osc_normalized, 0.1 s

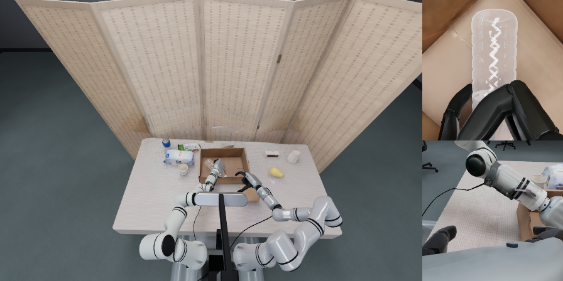R 387 -107 213, -9 89 -44, 99 11 0, 96, tips -4 80 138, -10 161 141, -18 80 87, -32 84 75, -49 86 65. L 584 38 37, 16 18 -97, 75 -66 0, 55, tips 20 89 126, 42 134 145, 31 82 79, 47 86 69, 60 82 57. Camera -82 24 1229, 62 4 -78, 5 -100 -1

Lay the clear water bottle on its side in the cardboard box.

[0.000, 0.000, 0.000, 0.000, 0.000, 0.000, -1.00, 0.000, 0.000, 0.000, 0.000, 0.000, 0.000, 0.000, 0.000, 0.000, 0.000, 0.000, 0.000, 0.000, 0.000, 0.000, 0.006, 0.001, 0.004, 0.000, -0.005, 0.001, -0.58, 0.002, -0.006, 0.004, -0.001, 0.007, 0.000, 0.000, 0.000, 0.000, 0.000, 0.000, 0.000, 0.000, 0.000, 0.000]
